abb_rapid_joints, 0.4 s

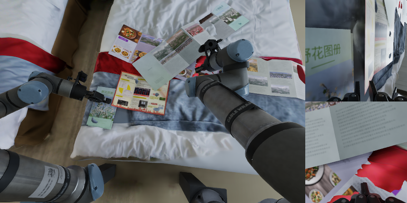R joints -78 -120 -108 -22 96 -17, 663 -265 17, 29 17 -94, 50 -86 0, 0. L joints -58 -111 -123 -82 48 55, 432 208 32, -9 -85 -51, -2 -51 86, 17. Camera 251 -64 717, 28 6 -96, 10 -99 -3
T_ROB_R: MoveAbsJ [-77.7,-120.2,-108.2,-22.4,96.0,-16.8], vmax, fine, tool0;
T_ROB_R: g_MoveTo 0.0;
T_ROB_L: MoveAbsJ [-57.8,-111.5,-122.7,-81.9,47.7,54.7], vmax, fine, tool0;
T_ROB_L: g_MoveTo 17.4;

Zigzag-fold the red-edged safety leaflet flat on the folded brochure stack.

T_ROB_R: MoveAbsJ [-77.6,-120.6,-108.3,-21.9,96.0,-16.8], vmax, fine, tool0;
T_ROB_L: MoveAbsJ [-60.4,-111.4,-125.2,-77.6,45.8,52.1], vmax, fine, tool0;
T_ROB_L: g_MoveTo 15.8;
